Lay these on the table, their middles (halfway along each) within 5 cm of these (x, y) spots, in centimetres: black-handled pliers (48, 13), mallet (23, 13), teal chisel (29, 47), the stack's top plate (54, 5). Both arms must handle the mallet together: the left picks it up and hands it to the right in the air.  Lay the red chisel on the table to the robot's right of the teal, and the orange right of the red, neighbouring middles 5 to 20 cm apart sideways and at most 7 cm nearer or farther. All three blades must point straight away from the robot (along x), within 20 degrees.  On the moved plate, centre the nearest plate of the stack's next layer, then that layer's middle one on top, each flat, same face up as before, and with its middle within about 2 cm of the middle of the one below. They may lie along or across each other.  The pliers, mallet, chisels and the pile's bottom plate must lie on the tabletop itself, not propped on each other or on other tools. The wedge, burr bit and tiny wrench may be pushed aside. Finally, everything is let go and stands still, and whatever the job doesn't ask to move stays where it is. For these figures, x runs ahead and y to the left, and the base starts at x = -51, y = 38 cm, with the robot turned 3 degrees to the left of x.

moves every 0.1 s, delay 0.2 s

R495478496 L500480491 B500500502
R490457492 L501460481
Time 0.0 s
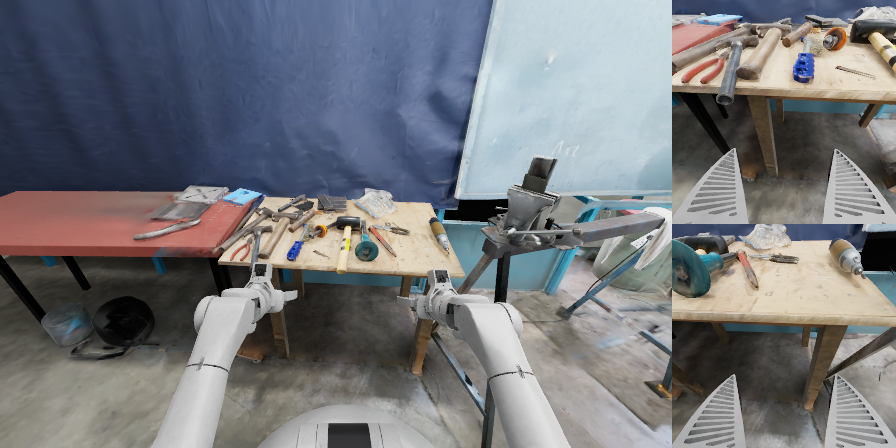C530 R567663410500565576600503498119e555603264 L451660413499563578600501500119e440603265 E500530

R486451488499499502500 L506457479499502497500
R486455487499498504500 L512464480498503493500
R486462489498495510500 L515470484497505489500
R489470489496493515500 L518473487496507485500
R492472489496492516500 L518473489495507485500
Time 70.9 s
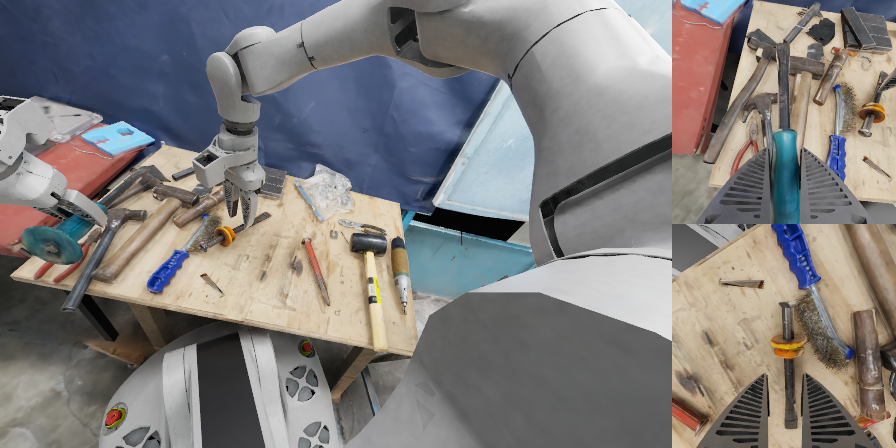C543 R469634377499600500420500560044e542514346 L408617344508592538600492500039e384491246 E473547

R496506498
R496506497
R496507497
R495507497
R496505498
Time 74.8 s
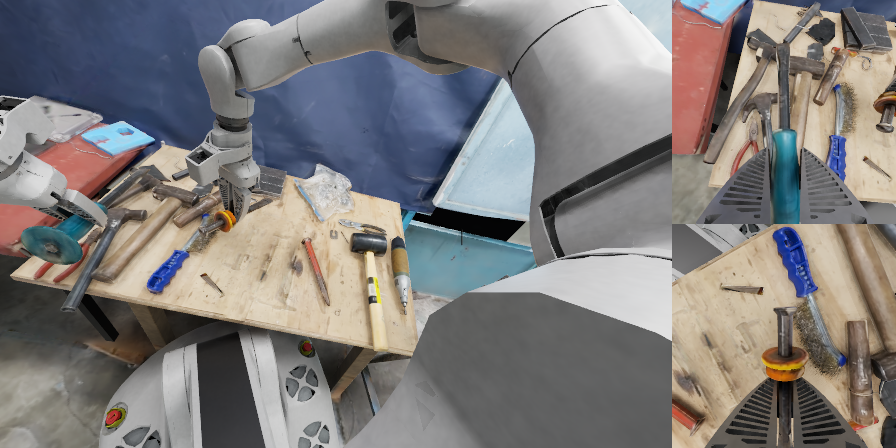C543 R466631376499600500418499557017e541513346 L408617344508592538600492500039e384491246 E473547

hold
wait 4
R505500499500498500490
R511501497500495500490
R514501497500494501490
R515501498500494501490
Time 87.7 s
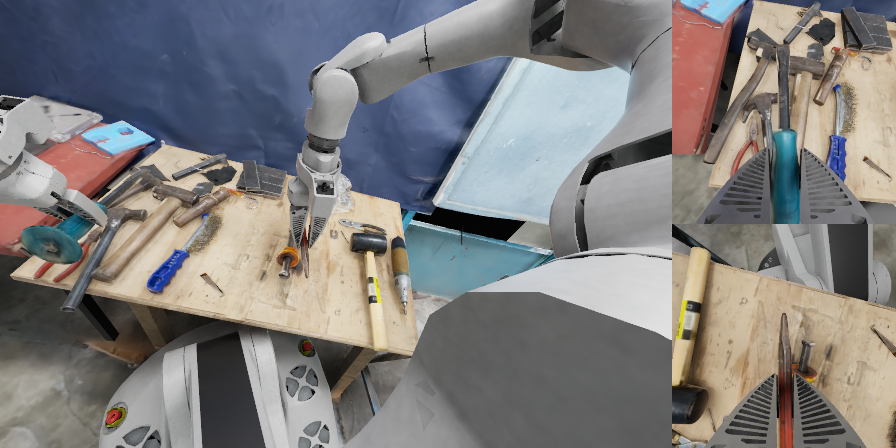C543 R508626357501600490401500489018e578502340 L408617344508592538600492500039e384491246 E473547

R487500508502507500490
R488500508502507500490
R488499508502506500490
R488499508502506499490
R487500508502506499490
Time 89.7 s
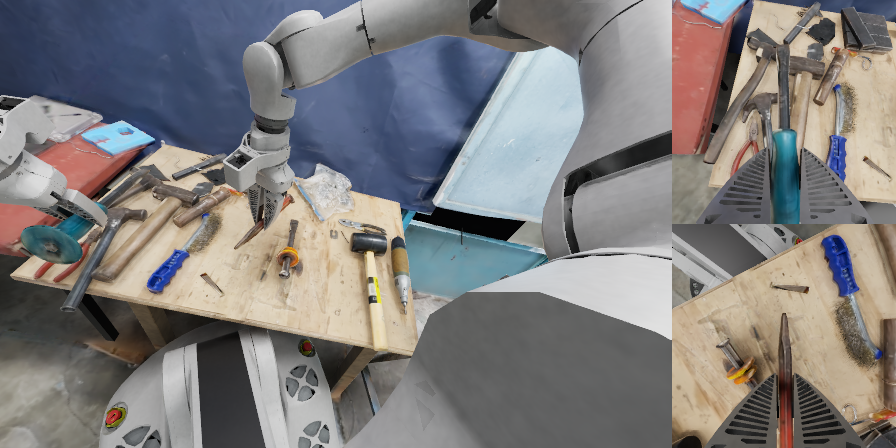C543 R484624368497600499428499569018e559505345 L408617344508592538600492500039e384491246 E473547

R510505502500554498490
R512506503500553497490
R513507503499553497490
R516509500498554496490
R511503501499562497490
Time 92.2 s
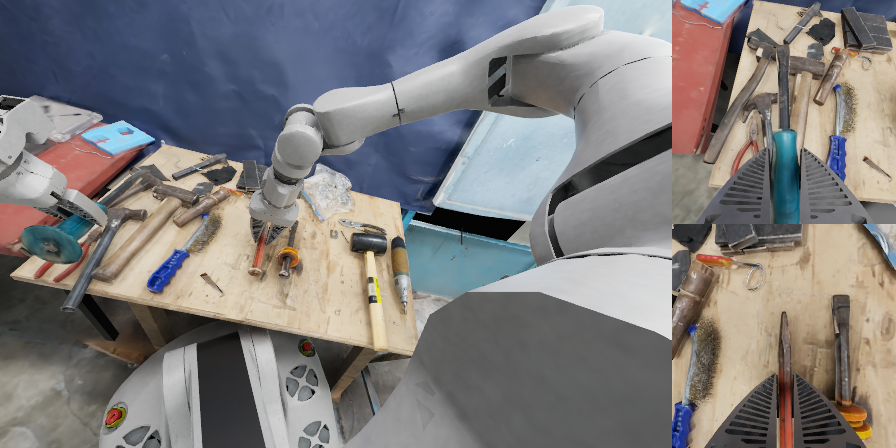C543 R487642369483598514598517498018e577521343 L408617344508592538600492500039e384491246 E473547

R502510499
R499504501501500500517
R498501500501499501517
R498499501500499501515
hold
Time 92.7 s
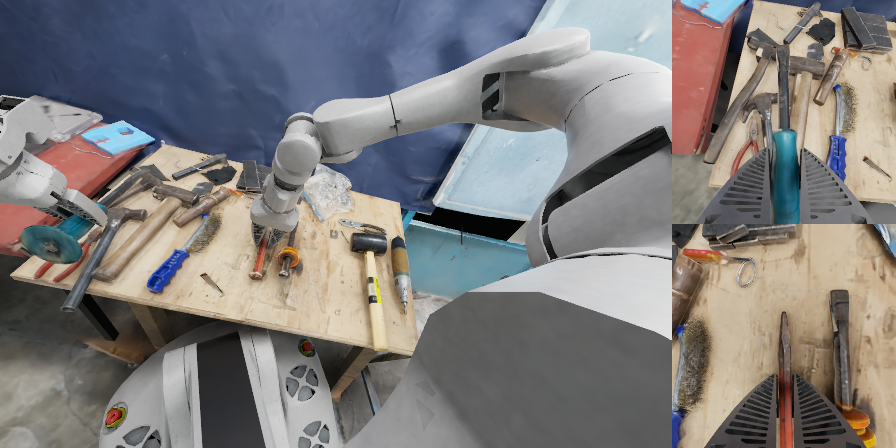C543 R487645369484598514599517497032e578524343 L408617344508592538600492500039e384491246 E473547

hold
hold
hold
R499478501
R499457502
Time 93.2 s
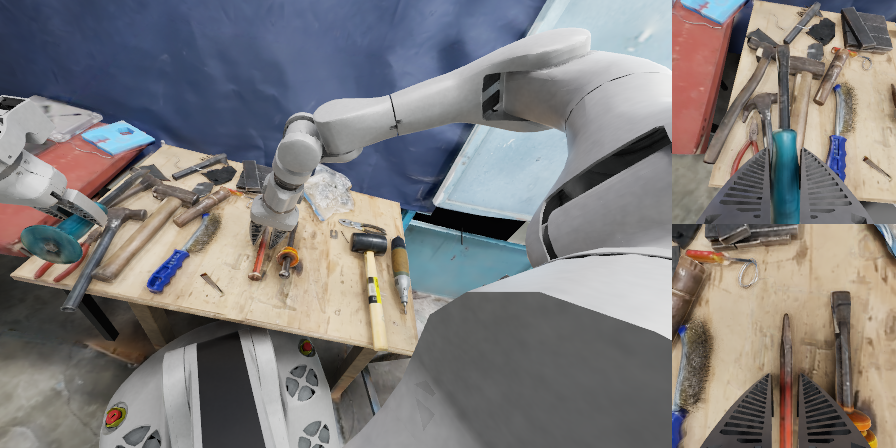C543 R487644369484598513599517498033e578523343 L408617344508592538600492500039e384491246 E473547

R497466510503500500500e505492498
R496485515504499499500e499500500
R499498513503499498500
R498498514504498499500
R497497514504498499500
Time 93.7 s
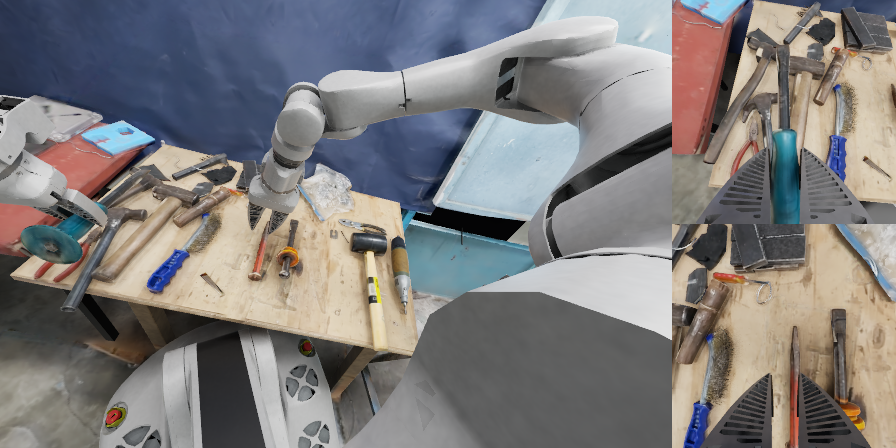C543 R485633373484597517599517499033e579521342 L408617344508592538600492500039e384491246 E473547

R496497514504498499500
R495496513503498499500
R495498513503498499531
R495499515504498499531
R495500514504498499516
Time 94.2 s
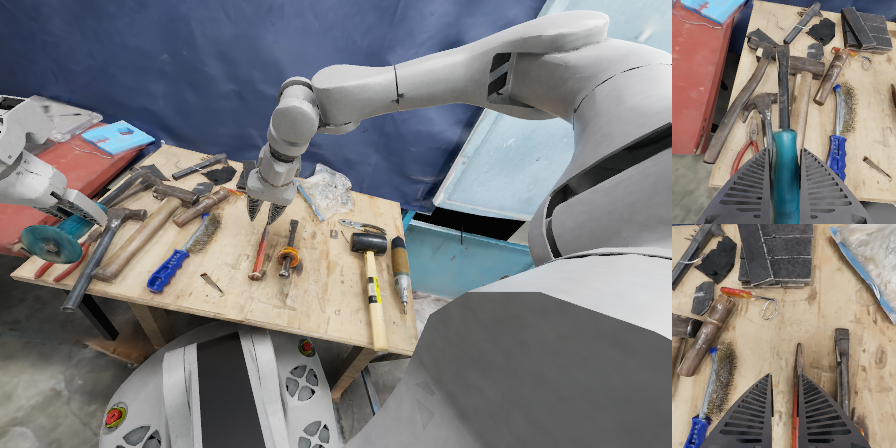C543 R484632380485596522599515503048e576521344 L408617344508592538600492500039e384491246 E473547

R495501514503498499500
R494501514503497500500
R494500514504497500500
R495501514504498499500
R497501509
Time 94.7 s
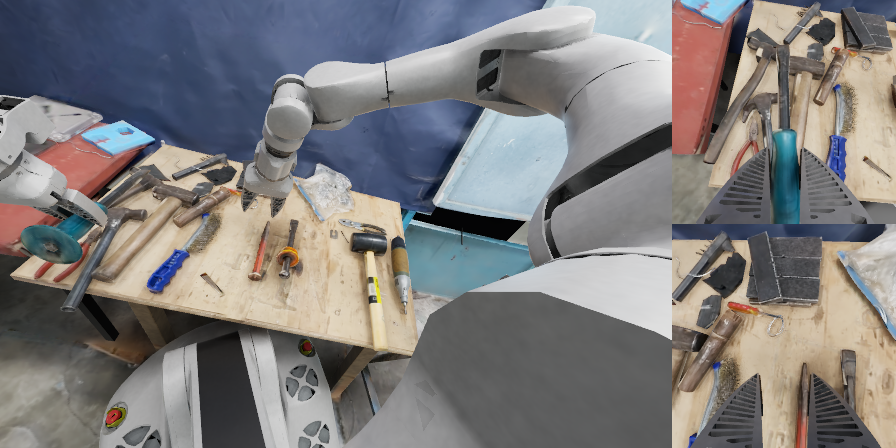C543 R481631387484595527599515507062e572521345 L408617344508592538600492500039e384491246 E473547

R497501509502499499500
R496501512503498499500
R495501514504498499500
R495501514504498499500
R495501514503498499500
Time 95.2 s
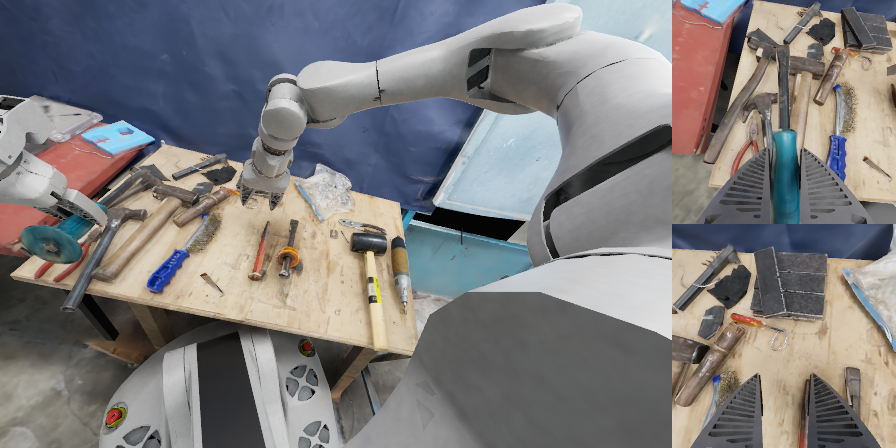C543 R479632393485594532599513510062e569521345 L408617344508592538600492500039e384491246 E473547

R495501514503498499500
R495501514504498499500
R497501509503498500500
R497501509502498500500
R498502513503499499500e491496501
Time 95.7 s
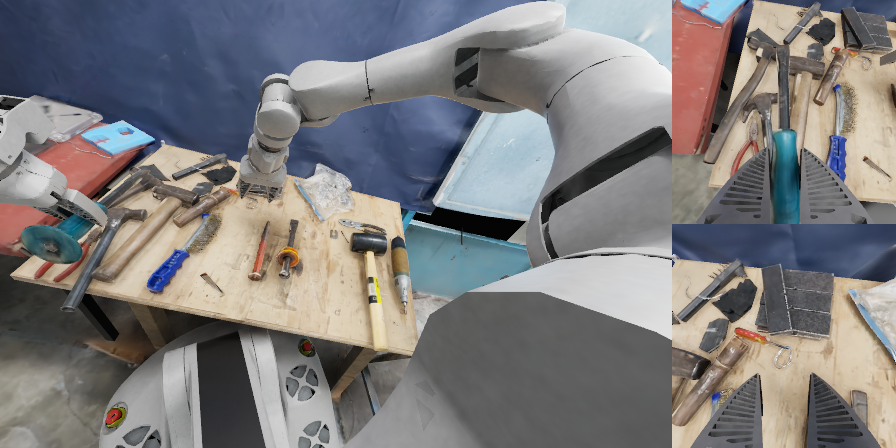C543 R476631400484592537598512514062e565521346 L408617344508592538600492500039e384491246 E473547

R497503514503498498500e489497502
R495499516504498499500
R496500515504498499500
R496502513503498499500
R497502514503498499500
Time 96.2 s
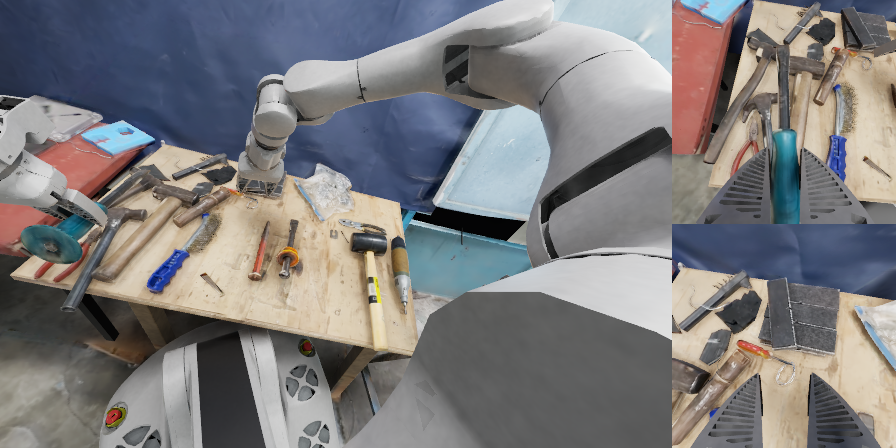C543 R473631407484590541598510517062e562521347 L408617344508592538600492500039e384491246 E473547

R499502509503499499500
R499503509503499498500
R498503513503499498500
R498503514503498498500
R498504513503498499500
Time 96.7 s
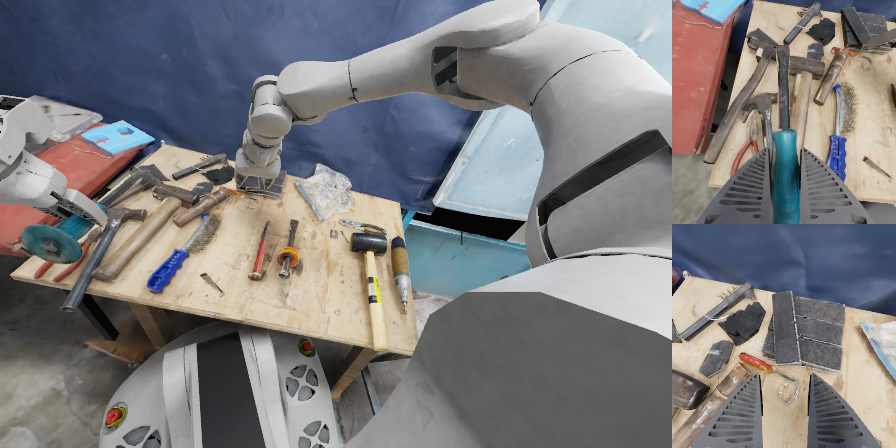C543 R471631414484588545598508519062e559522347 L408617344508592538600492500039e384491246 E473547

R499504513503498499500
R499504513504498498500
R499503512503498498500
R499503509502499499500
R500503509502499499500
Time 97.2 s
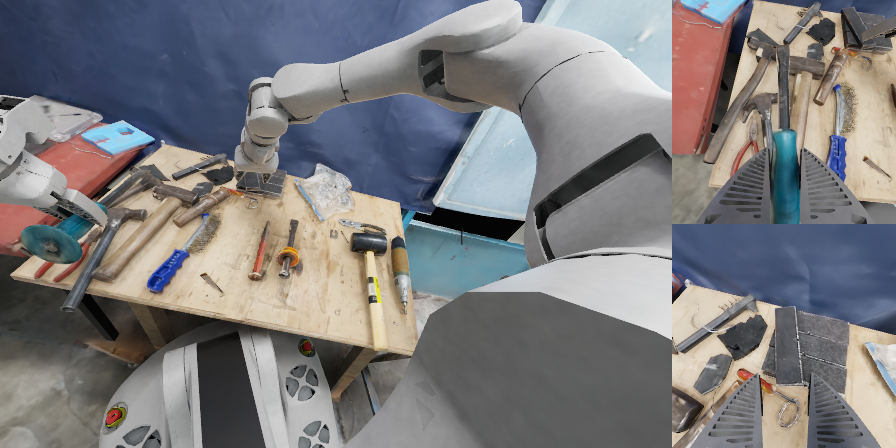C543 R469631420483585549597506522062e556523347 L408617344508592538600492500039e384491246 E473547

R500503509503499498500
R500503509503499498500
R500503508
R501503509502499499500
R501503507
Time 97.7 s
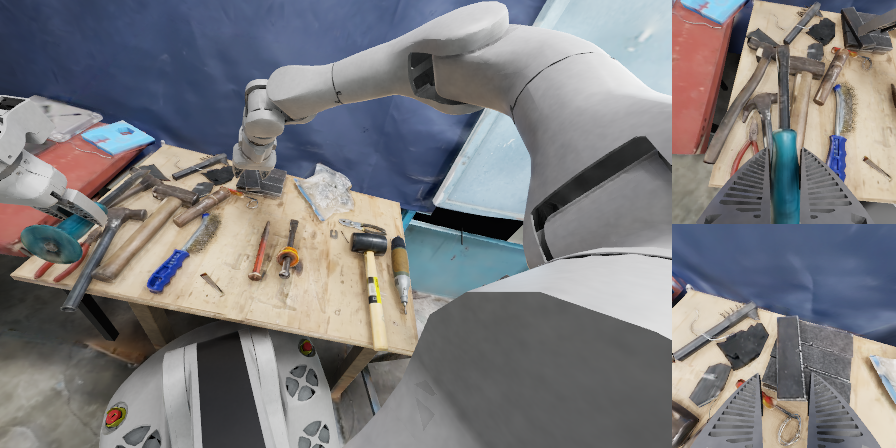C543 R467631425483584552597505524062e553525347 L408617344508592538600492500039e384491246 E473547

R501503505501499499500
R501503505502499499500
R501503505
R501502506501499499500
R501502506
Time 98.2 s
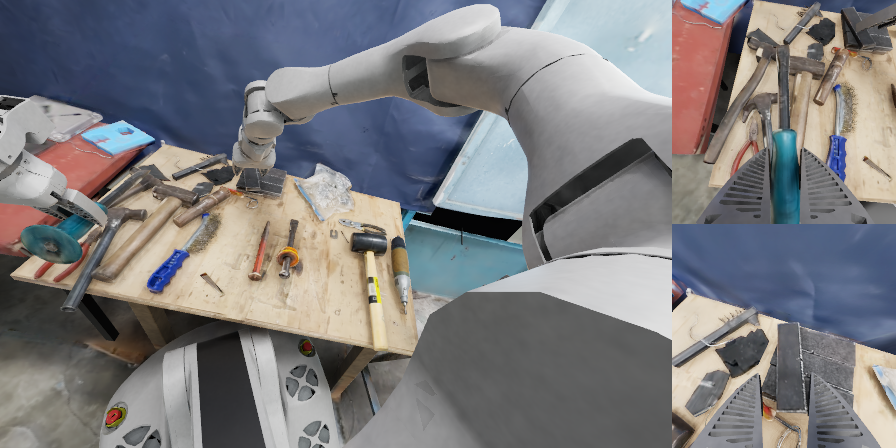C543 R466632427483583554597504525062e551526347 L408617344508592538600492500039e384491246 E473547

R502503505502499498500
R501503504
R501502505
R502501506502500499500
R501502505
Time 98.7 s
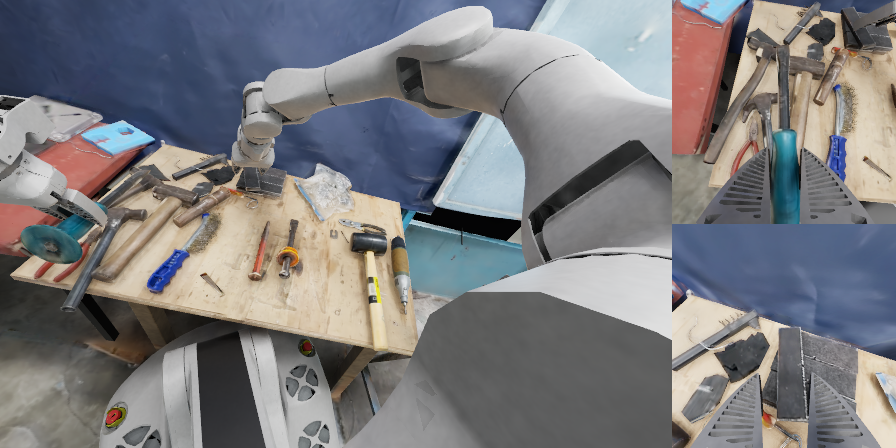C543 R466632430483582555597502526062e550526347 L408617344508592538600492500039e384491246 E473547

R501502505502499499500
R501502505
R502502503
R502502502
R502502501
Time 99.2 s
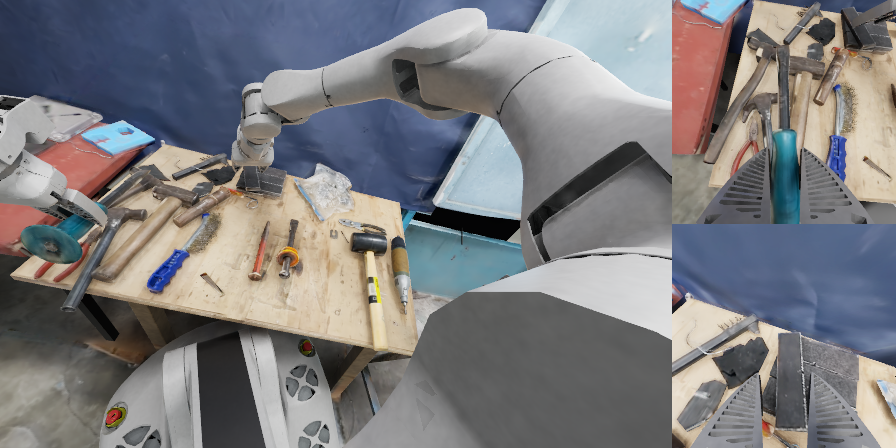C543 R465632431483581556596502527062e549527347 L408617344508592538600492500039e384491246 E473547

R503502501
R503501501
R503501501
R502501501
hold
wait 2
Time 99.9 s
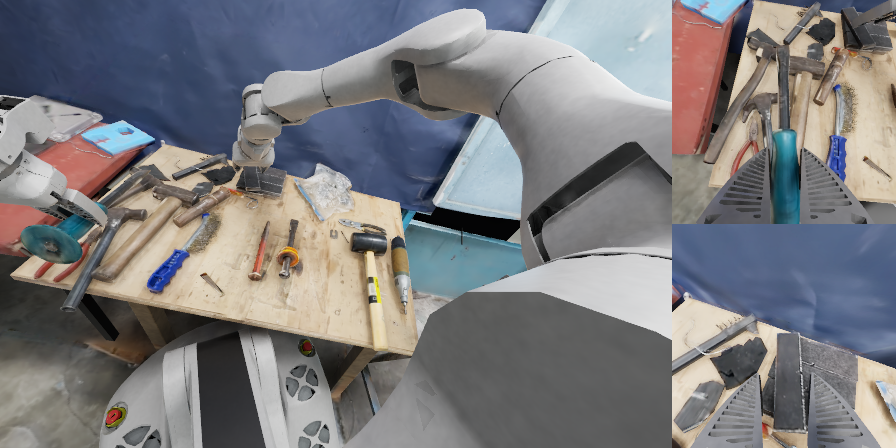C543 R466632432483581557596501527062e549527347 L408617344508592538600492500039e384491246 E473547

hold
R500502501
R501503501
R502504501
R501503501
R501503501
R501504501
R502505502
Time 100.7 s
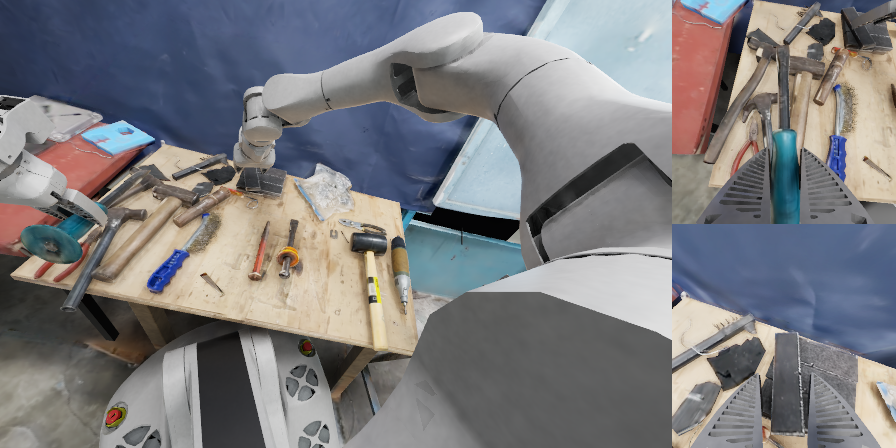C543 R466634432483581557596501527062e549528347 L408617344508592538600492500039e384491246 E473547

R501504501
R501504499
R500505499
R500505500
R500504500
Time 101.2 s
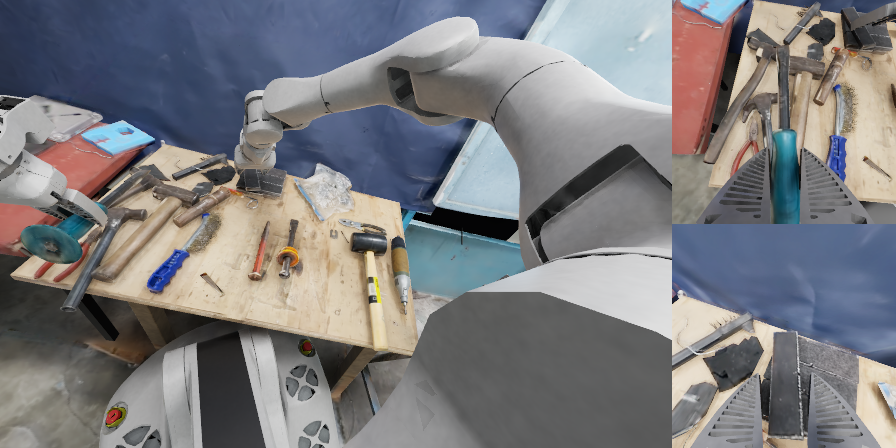C543 R466636433483581557596501527062e548529347 L408617344508592538600492500039e384491246 E473547

R500504500
R500504500
R500504500
R500503500
R500502500
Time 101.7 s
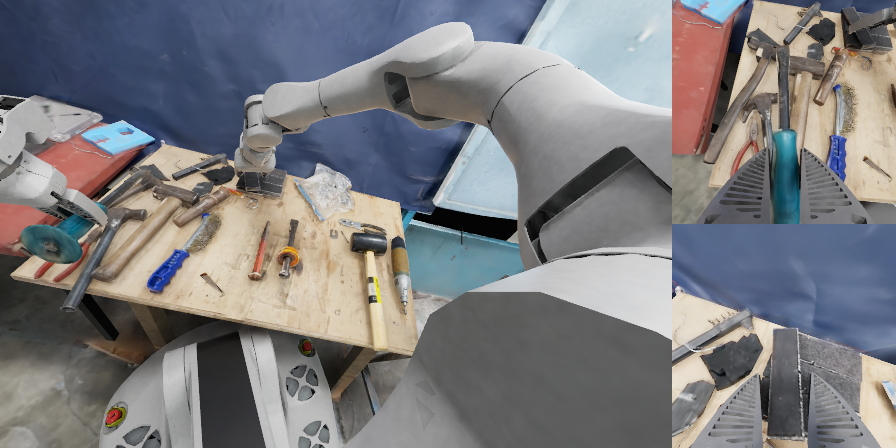C543 R466638433483581556596501527062e548531347 L408617344508592538600492500039e384491246 E473547

R500502501
R500502501
R500502501
R500502501
R500502500
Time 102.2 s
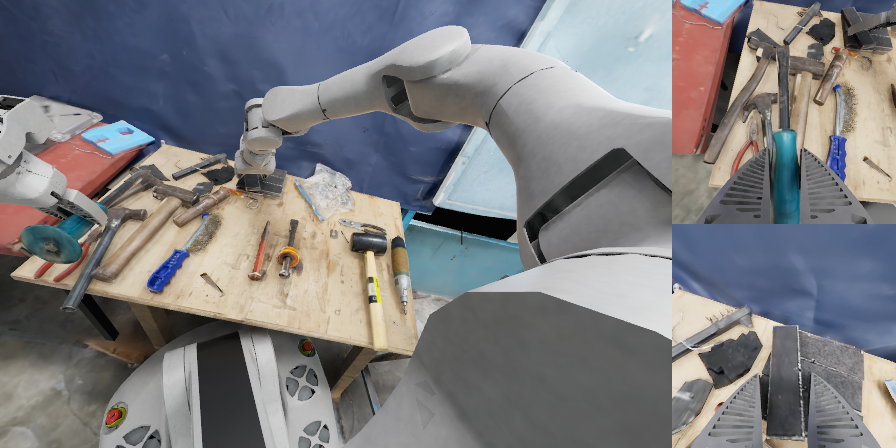C543 R466639433483581557596501527062e547531347 L408617344508592538600492500039e384491246 E473547

R500500500
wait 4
R500499500
R500499500500500500460
R500499500500500500460
R500500500500500500460
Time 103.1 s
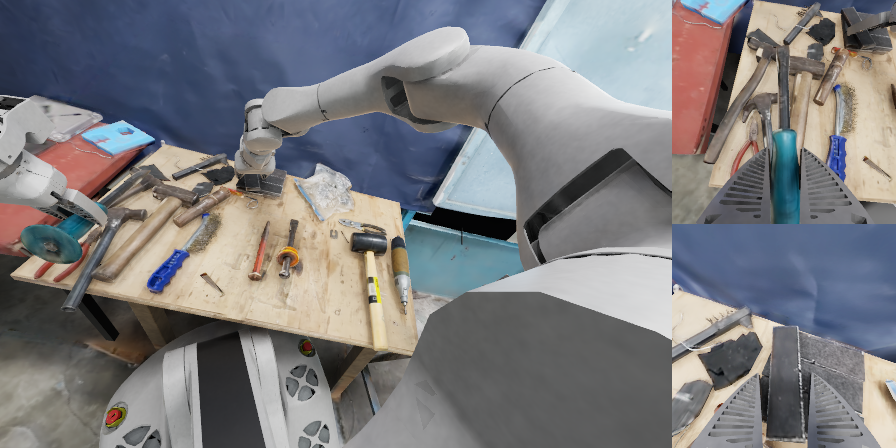C543 R466639433483581557596501527043e547532347 L408617344508592538600492500039e384491246 E473547

R500500500500500500460
R500500500500500500460
R500500500500500500460
R500485500
R500470500
R500458503
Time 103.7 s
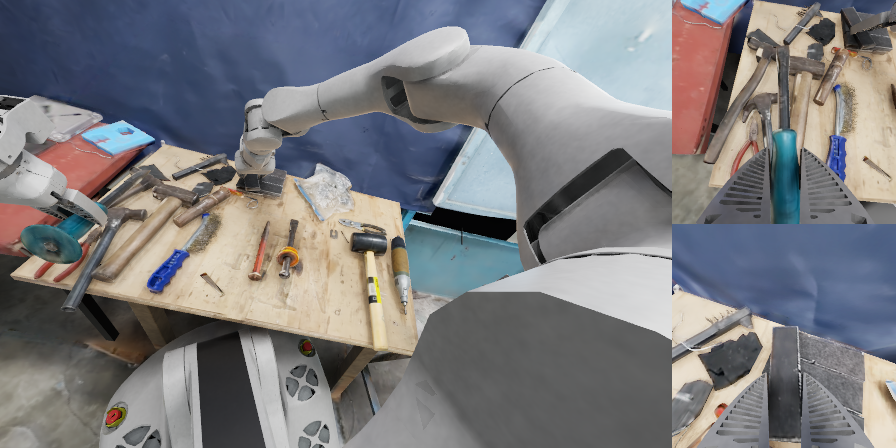C543 R466639432483581556596501528042e548530347 L408617344508592538600492500039e384491246 E473547

R498454505
R496469504
R496484504e503499500
R497494502e502504500
R499497502
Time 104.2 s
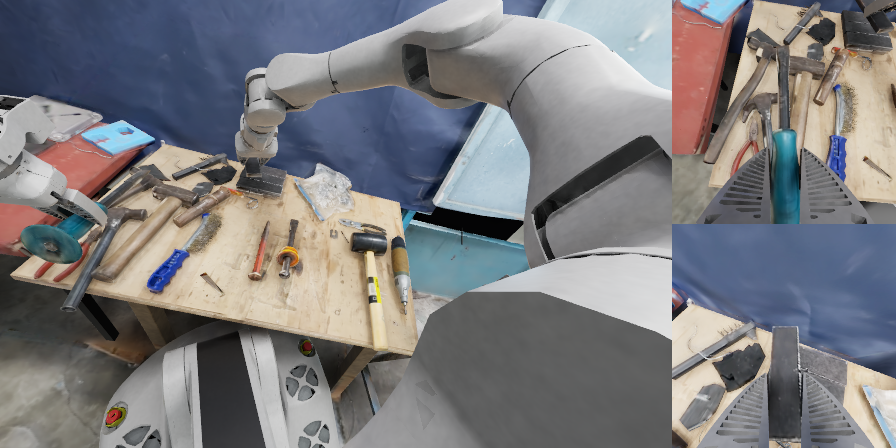C543 R466625432483581556596501527042e551523347 L408617344508592538600492500039e384491246 E473547

R500497502
R499495503
R499495503
R498496501
R499498501
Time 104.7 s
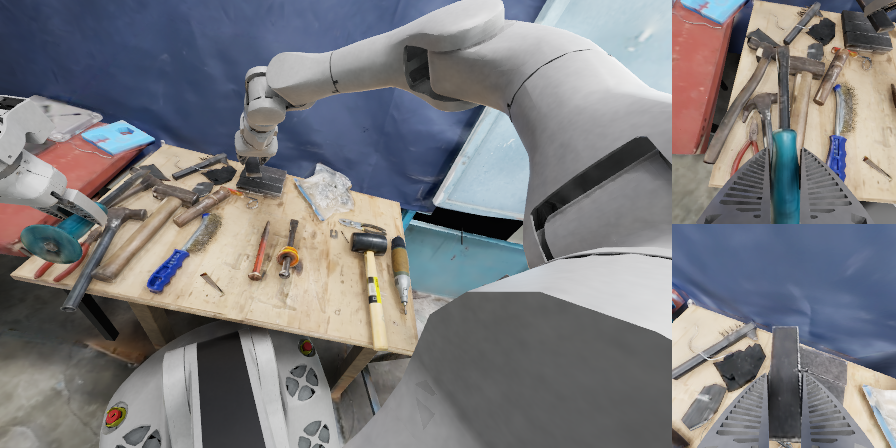C543 R467625432483581556596501527042e552524347 L408617344508592538600492500039e384491246 E473547

R499498501
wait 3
R506499499500501500490
R512499498500502500490
R515499498500503500490
R517500498500504500490
R518501497500504500490
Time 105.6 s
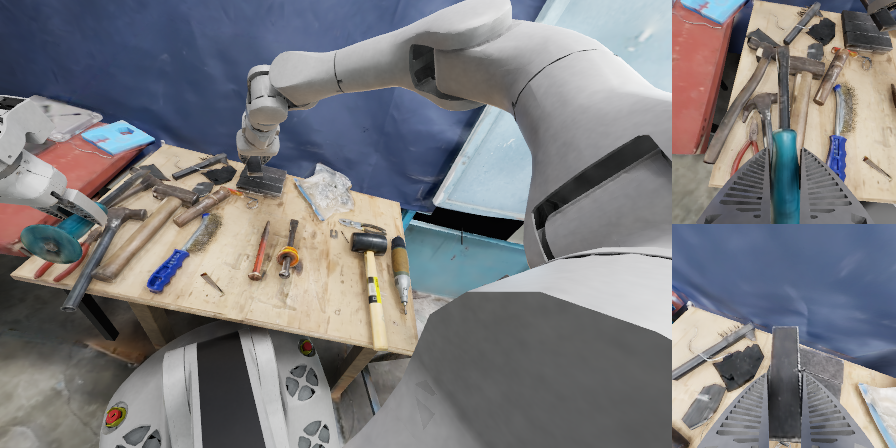C543 R469624432484581557597501525042e554523347 L408617344508592538600492500039e384491246 E473547

R518502496500503500490
R518502496500503499490
R518501497500503499490
R512501498
R513501498500503500490
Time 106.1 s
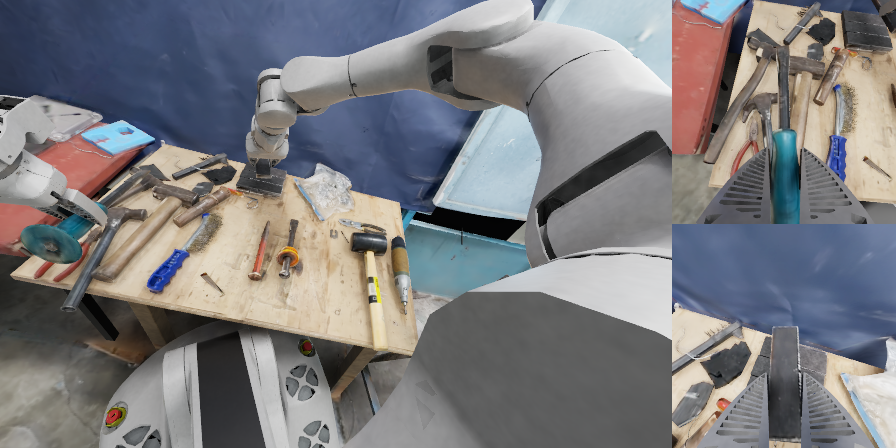C543 R477623430487581558598501520042e560521347 L408617344508592538600492500039e384491246 E473547

R516501497500503500490e507490499
R519502497500503499490e507489499
R514498497500503500490
R515499497500503500490
R519502496499504500490
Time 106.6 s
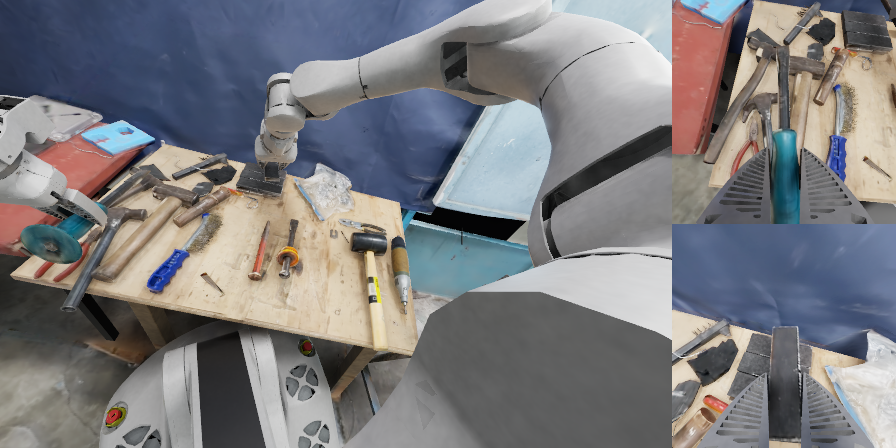C543 R483623429489580559599501516042e563519346 L408617344508592538600492500039e384491246 E473547

R518502496499504500490
R518502496499504500490e507490498
R513503496e503489499
R508498498501501500490 L505500501
R511499497500502500490 L510500502
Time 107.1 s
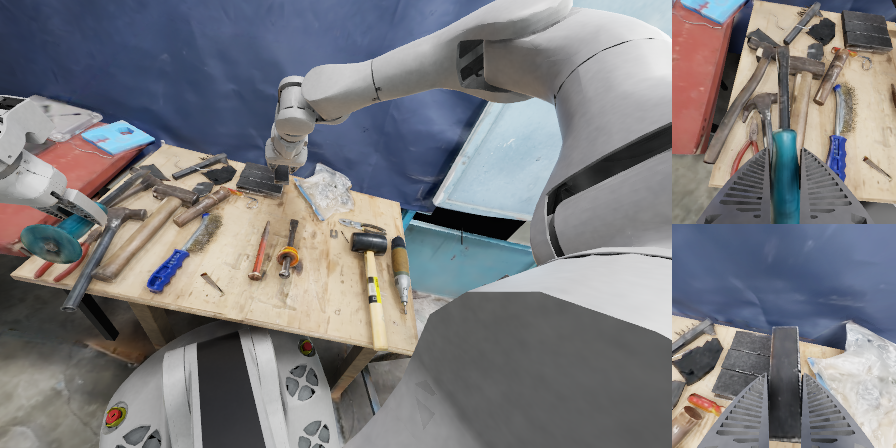C543 R491623427493581559599501510042e568516346 L408617344507592538600492500039e384491247 E473547

R518501497500503500490 L515500502
R518501497500504500490 L516501501
R518502496500504499490e505490498 L515501501
R518501497500503499490e504488498 L515501501
R513498497500502500490 L515501501
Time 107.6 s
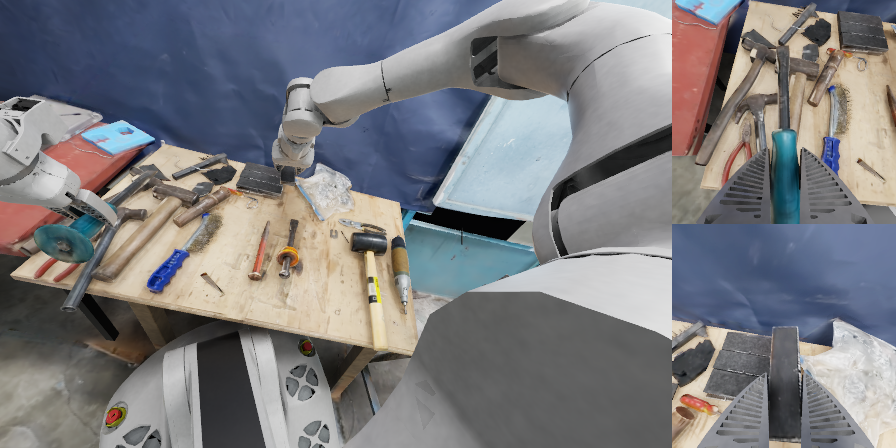C543 R499623426497581559600500505042e571514345 L414617345507592538600492500039e385490249 E473547

R513498497500503501490 L516501501
R513502497 L511501501
R514503498499503500490 L511501500
R516502498499503500490e503491498 L512501500
R519502497500504499490e503490497 L515500501
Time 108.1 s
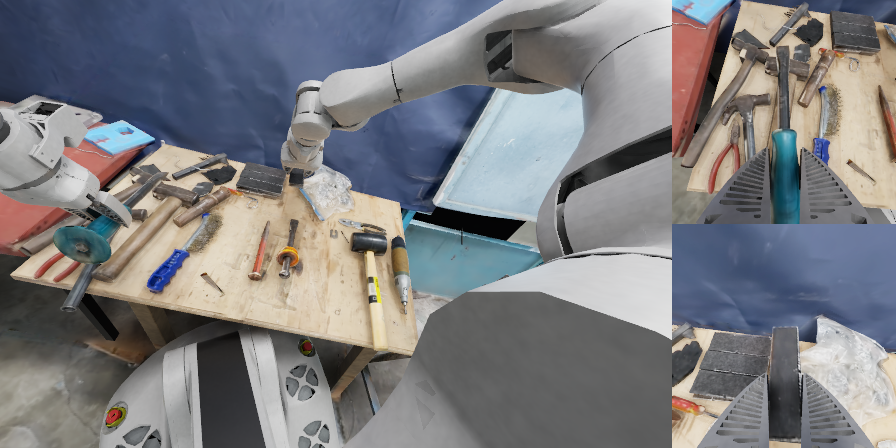C543 R504623425498581559600501501042e574511343 L420617346507592538600492500039e386490252 E473547

R514498498 L515501501500501500490
R515500498500503500490 L516501501e501504505
R519502498499504500490 L515501501e500504505
R518501498500504500490 L515503499
R519502497500504499490 L515503499
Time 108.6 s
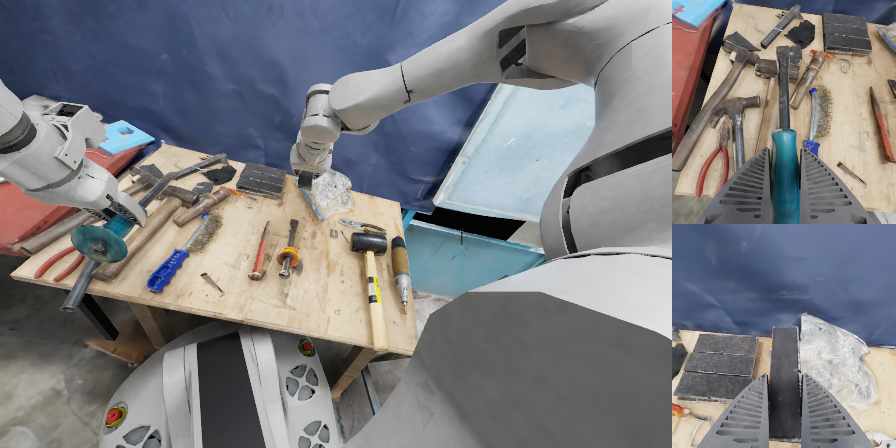C543 R511622424501580559600501496042e576509342 L426617347507592539600492500039e387490254 E473547

R513502498e501492498 L511501500
R513502499500502500490e502491498 L511501500500501500490
R512500499500502500490 L513501500
R515500499499503500490 L515501500
R518502498499504500490 L515501501
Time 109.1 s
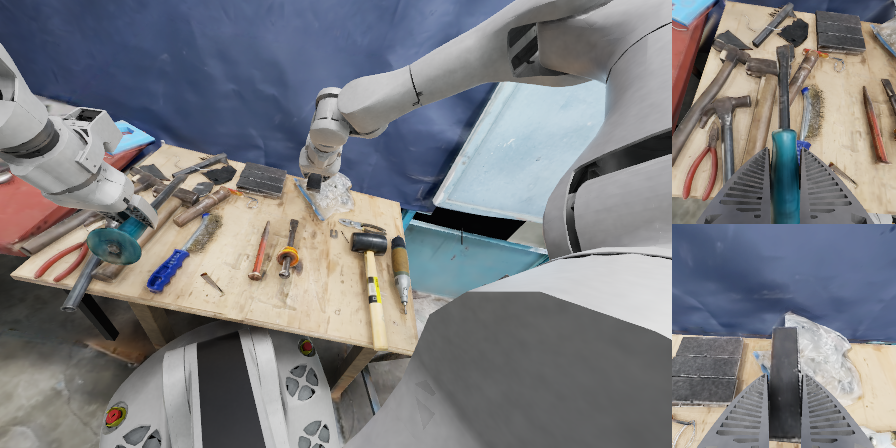C543 R517622424504580560600501492042e579507341 L432618348508592539600492499039e388490257 E473547

R519503497499504500490 L515501501500501500490
R519503497499504500490 L515501500
R519502498500503500490 L515501500
R519502498500503500490 L516501500
R513501499 L511501500
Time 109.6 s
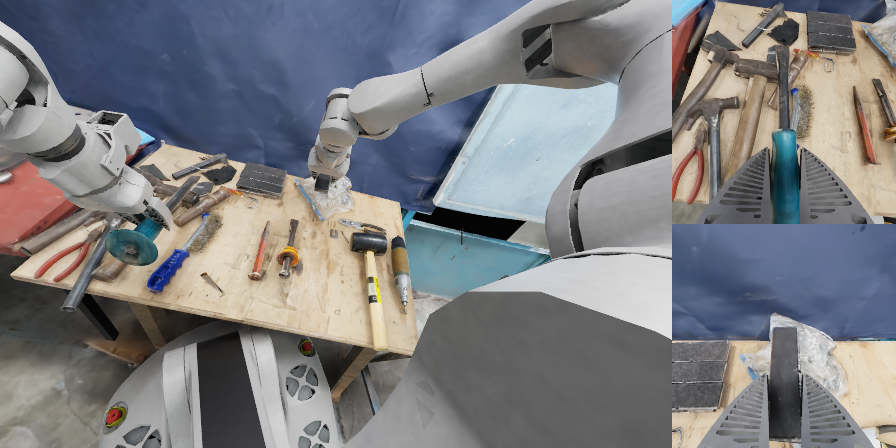C543 R524623424506581559599501487042e582507339 L438618348508592539600492499039e390490260 E473547

R513501499500503499490 L511501500
R516502498500503499490 L512501500500501500490
R519503498500503499490 L515501500
R519501499500503500490 L515502500
R518501499500504500490 L515501500
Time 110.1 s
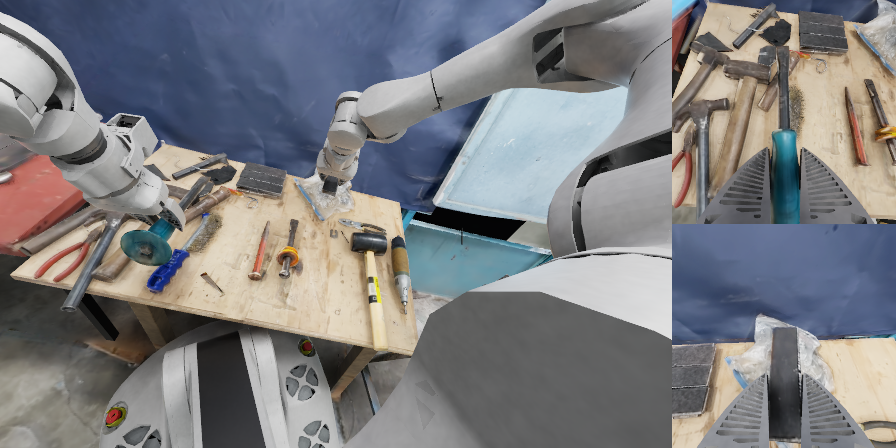C543 R531623423509580559599501483042e586507338 L443618349508592539600492498039e392490264 E473547

R517501499499504500490 L515501500
R518502498499503500490 L515501500
R520503497499503499490 L515502500499501499490
R513503496 L511502499
R512502498500502500490 L509501500
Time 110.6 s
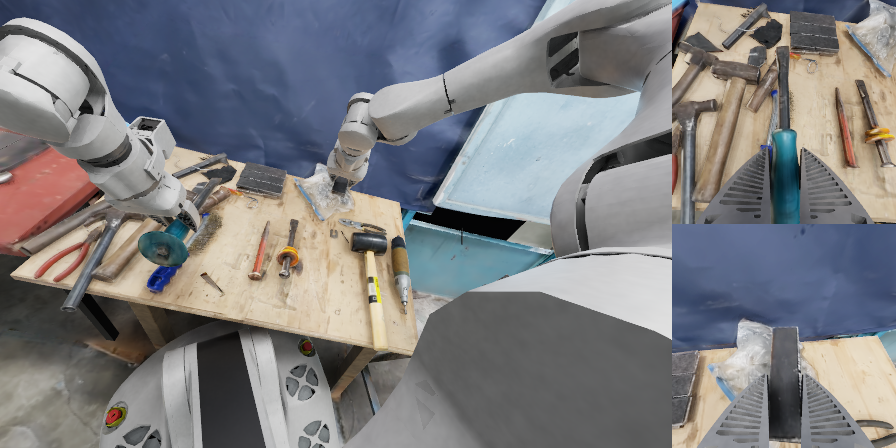C543 R539622424512581558597501477042e589507336 L451618350509592538600492497039e395490268 E473547

R516503498500503500490 L512501501
R518503498500504499490 L514501502
R517502498500503499490 L514502501
R518502498499503500490 L513502501500501500490
R518502499499504500490 L514501501
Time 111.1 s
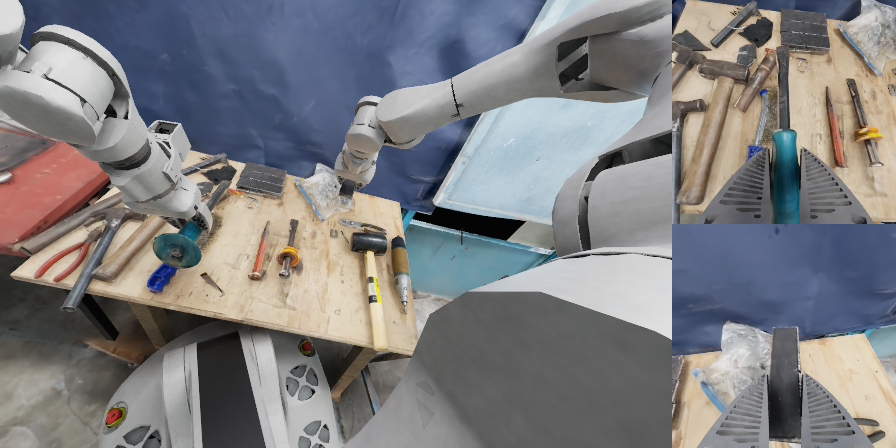C543 R545623423515580558596501474042e592507334 L456618350509592538600491497039e397490271 E473547

R517503498500503500490 L514501501e512494509
R519505496499503500490e510507494 L513501502e513494510
R512503498e507507495 L508499503
R511503499499502500490 L506501503
R512504500500502499490 L506504502
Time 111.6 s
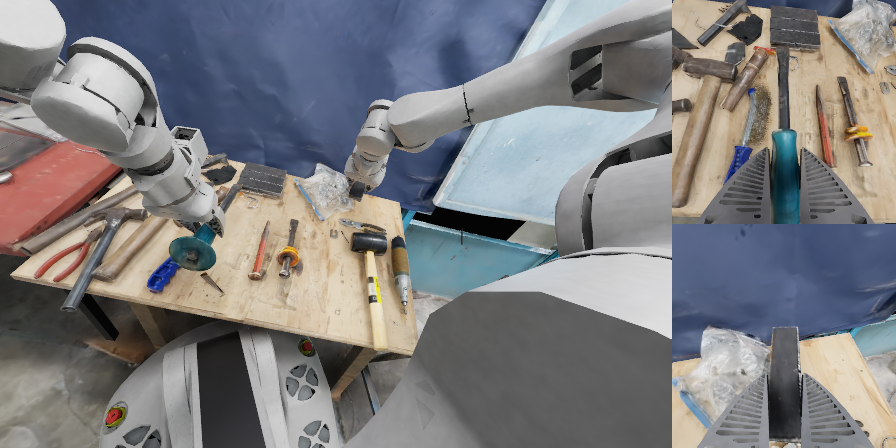C543 R552624423517581556595502469042e596508332 L462619350510592537600491496039e401489275 E473547

R515506500 L507507501
R518508499500502499490 L507508501e510499508
R517508499499503500490 L507507502e511498508
R516506501e509511494 L507505503
R516508499499502500490e510512493 L507506503
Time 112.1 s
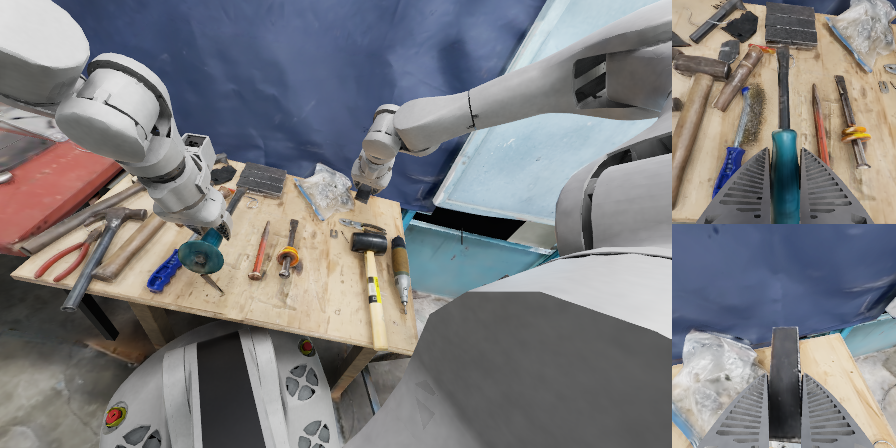C543 R559625425520580556594501465042e598511330 L466622351510592538600491496039e404490278 E473547

R516509497499503500490 L507508500
R511507497 L505506500
R510507499 L502506501
R513510499499501500490 L500507501e506500504
R515513498 L500509501e506500504
